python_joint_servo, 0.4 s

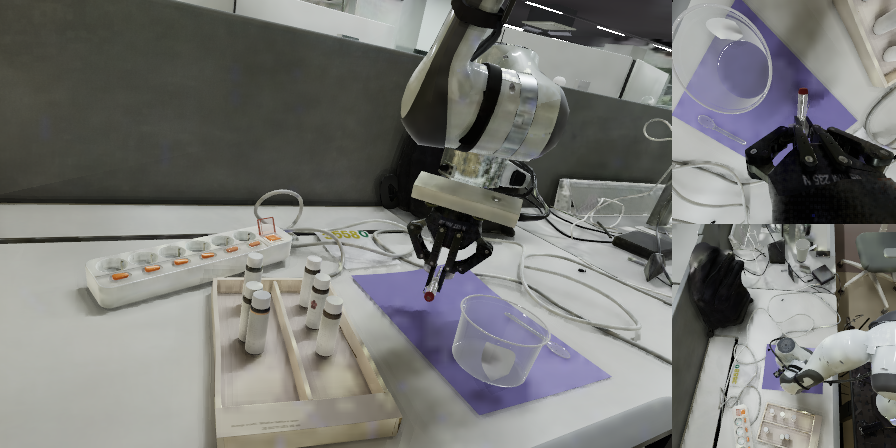R joints 1 29 -12 -130 21 158 20, 506 -127 56, -1 2 -100, 78 63 1, 13. Camera 78 330 350, 80 -48 -36, -45 -88 18
arm.servo_j([0.010, 0.512, -0.214, -2.275, 0.372, 2.764, 0.347])
arm.gripper.move(0.013)

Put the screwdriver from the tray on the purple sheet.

arm.servo_j([-0.020, 0.606, -0.201, -2.208, 0.352, 2.801, 0.344])
arm.gripper.move(0.000)
